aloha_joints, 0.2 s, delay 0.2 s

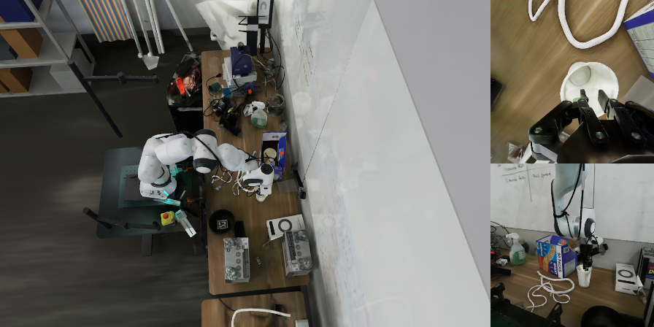R joints -9 50 5 -106 -10 157 52, 608 -38 104, 0 0 -100, 76 65 0, 27. Camera 450 -806 2053, 2 45 -89, 100 -7 -1
[-0.154, 0.879, 0.080, -1.854, -0.175, 2.746, 0.912, 0.31]

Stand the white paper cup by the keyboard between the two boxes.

[-0.163, 0.829, 0.088, -1.897, -0.170, 2.733, 0.909, 0.32]
